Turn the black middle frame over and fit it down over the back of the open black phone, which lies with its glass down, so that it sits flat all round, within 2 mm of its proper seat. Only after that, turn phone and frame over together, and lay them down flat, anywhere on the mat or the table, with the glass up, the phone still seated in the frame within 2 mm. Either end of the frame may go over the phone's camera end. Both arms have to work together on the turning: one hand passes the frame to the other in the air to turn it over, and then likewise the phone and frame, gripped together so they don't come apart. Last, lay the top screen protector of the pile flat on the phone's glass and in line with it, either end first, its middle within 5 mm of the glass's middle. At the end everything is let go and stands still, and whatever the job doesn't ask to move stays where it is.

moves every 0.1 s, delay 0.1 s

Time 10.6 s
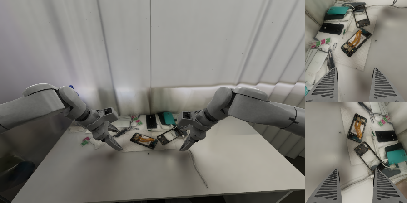C531 R539627363473591531512471595100e620562285 L459627363534590528532517407102e384539273 E500533

R486493526497486490500 L508488530500516509495
R485494526498486490500e479472543 L509492527499516510495
R485495525497486491495e478470540 L509494525498516510495
R486492527498486491495 L510494524498516510500e526480540
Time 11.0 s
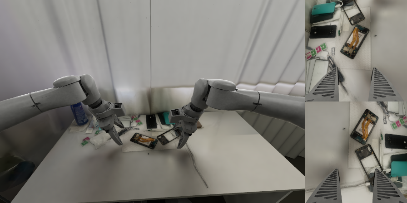C531 R535630368482596519489479597099e612555300 L461627371525595516507515401097e392536290 E500533

R485495524497486491500 L509496523498516510500e528472538
R484499520496486490500 L507491527499516510500
R486500519496487491500e467475530 L507491526499515509500
R487500516497488493500e471474524 L508491523500512507500
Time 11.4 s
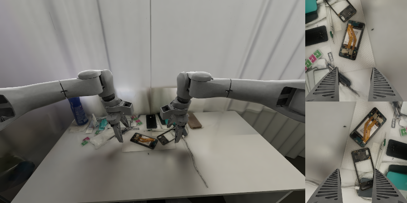C531 R530631375493599510468489594095e600548312 L463630376514599505482508402095e403528305 E500533

R489494519499491494500 L507491520500510506500
R492496511500495497500 L504495511500506503500e518480512
R494499507499496497495 L504494510500505502495
R497500507499496497495e487482509 L502495512501505503495
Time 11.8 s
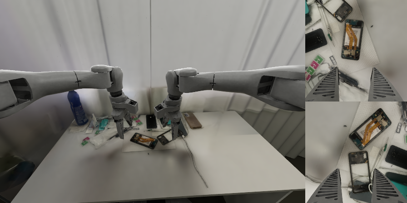C531 R526631379498600506457494590094e591541319 L465629381507600502470504405094e412520313 E500533

R496500507499495497500e487478510 L502498508500505504500
R495493512501496497500 L502500506499504503500e518485508
R495496509500496497500 L502499507499504503500e519483508
R496500505499496497500 L503493513501504502500
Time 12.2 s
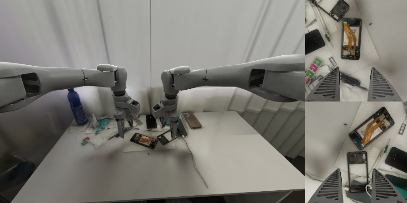C531 R525632381503600504452498588090e586536322 L465630382502600499464500407090e418517316 E500533

R497500506499496498500e487485506 L504495510501504502500
R498499505e492481505 L501499505
R497493509 L500499503e509489502
R499495505 L499499502e507489501
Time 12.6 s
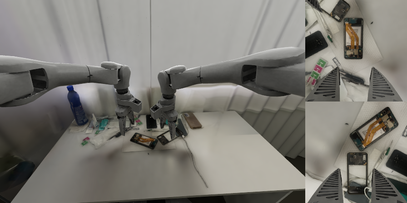C531 R524633381505600502448501586090e582533323 L466630384500600499460499408090e423514318 E500533

R500499502 L501493507
L501496505
L500499503
hold
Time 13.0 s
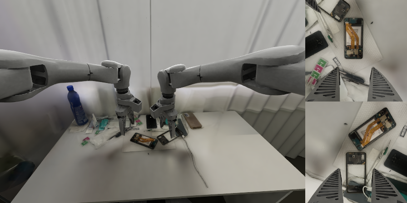C531 R524632382505600503448500586090e582532323 L467629385500600500460500408090e424512318 E500533

hold
hold
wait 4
R500507500
R500515499
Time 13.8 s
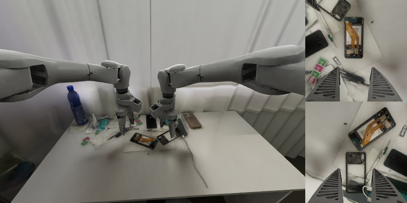C531 R524632382505600503448500586090e582532323 L466629385500600500460500408090e424512318 E500533

R500519497499500500495
R500518498499500500495e495497502
R500515499e495493502
R498505503
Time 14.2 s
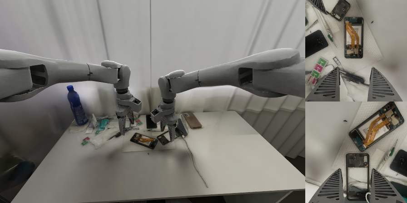C531 R525640381505600502449501586085e581534323 L466629385500600500460500408090e424512318 E500533

R498505501
R499504499
R500505498
R500506499e496493502
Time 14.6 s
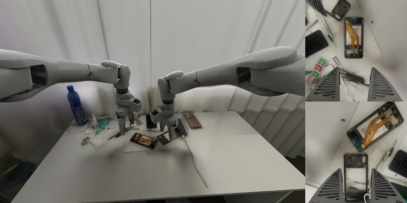C531 R524641382504600503449500586085e580533324 L466629385500600500460500408090e424512318 E500533

R500508499e495493502
R498502503
R499503501
R499503500
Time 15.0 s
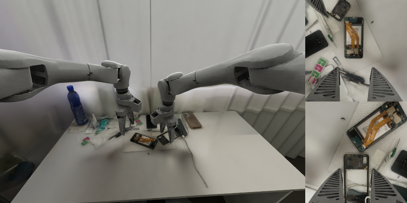C531 R524643382504600503449500586085e579531324 L466629385500600500460500408090e424512318 E500533

R499503499
R500502498500500500495
R500502498500500500495
R501502499500500499490
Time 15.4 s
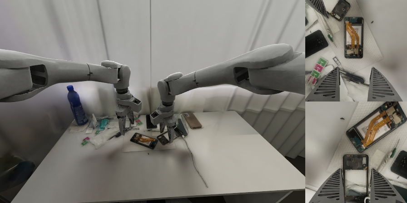C531 R524643382504600503449500586081e579531324 L466629385500600500460500408090e424512318 E500533

R501501500500500500490
R501501499500500500490
R500501499500500500490
R500500499500500500495
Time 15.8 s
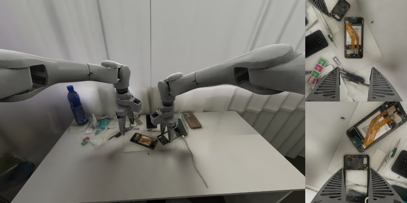C531 R524644382504600503449500586071e579531324 L466629385500600500460500408090e424512318 E500533

R500500500500500500495
R499500500500500500495
R499500500500500500505
hold
hold
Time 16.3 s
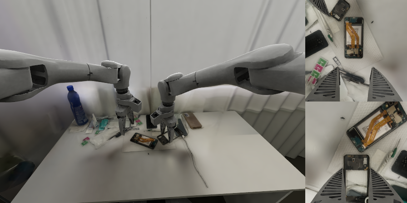C531 R524644382504600503449500586071e579531324 L466629385500600500460500408090e424512318 E500533

hold
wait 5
R502500497
R503500495
R506499491
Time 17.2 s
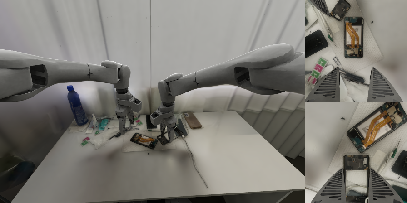C531 R524644381504600503449500586071e580531324 L466629385500600500460500408090e424511318 E500533

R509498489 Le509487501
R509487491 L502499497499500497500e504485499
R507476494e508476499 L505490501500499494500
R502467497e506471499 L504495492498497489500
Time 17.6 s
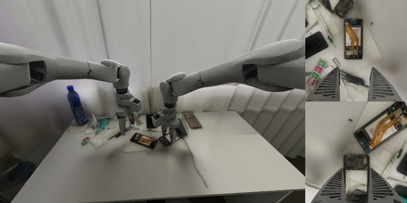C531 R526641376504600502449500586071e584528323 L467629384503600499460500408090e424509318 E500533

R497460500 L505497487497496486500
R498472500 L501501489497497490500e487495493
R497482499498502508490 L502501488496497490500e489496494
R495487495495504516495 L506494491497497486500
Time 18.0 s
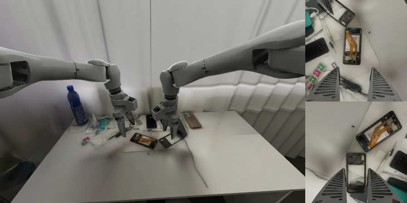C531 R526630375503600502449500586062e586520323 L470627380518598496464503407090e417508314 E500533

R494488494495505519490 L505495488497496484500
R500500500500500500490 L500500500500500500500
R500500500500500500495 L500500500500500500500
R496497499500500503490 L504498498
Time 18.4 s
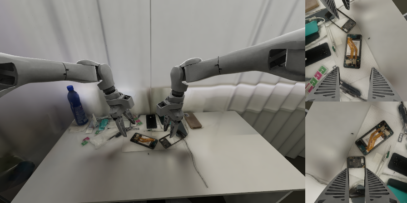C531 R524628374491600498452497588046e594521320 L471625380529596496465506406090e413509312 E500533

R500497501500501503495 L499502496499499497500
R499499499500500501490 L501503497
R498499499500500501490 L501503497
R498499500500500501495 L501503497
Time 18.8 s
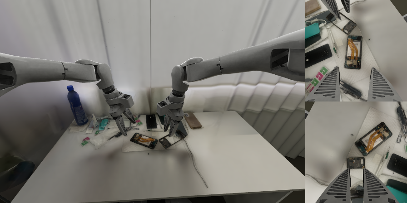C531 R524627374488599498453496588033e594521320 L471624380530595496466507406090e412509311 E500533

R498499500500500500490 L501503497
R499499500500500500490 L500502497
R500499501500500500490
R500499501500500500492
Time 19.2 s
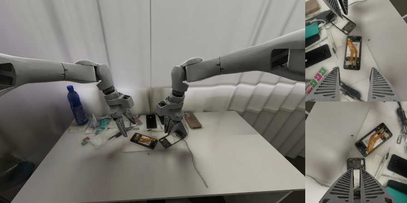C531 R524627373488599498452496588017e594521320 L472625379531595495466507406090e412509311 E500533

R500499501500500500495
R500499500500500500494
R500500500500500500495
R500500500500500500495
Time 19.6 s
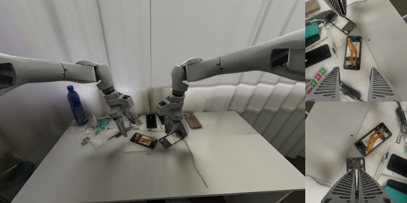C531 R524627374488599498453496588003e594521320 L471625379531595495466507406090e412509311 E500533

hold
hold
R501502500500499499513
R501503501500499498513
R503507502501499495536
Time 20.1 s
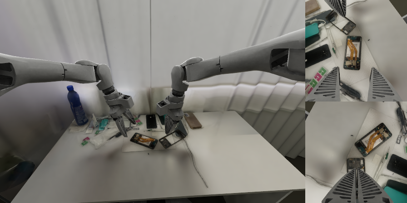C531 R524627374488599498452496588006e594521320 L471625379531595495466507406090e412509311 E500533

R506510503501498493527
R506510503501498493540
R505509502501499494528e488494505
R505508501501499495516e489493504
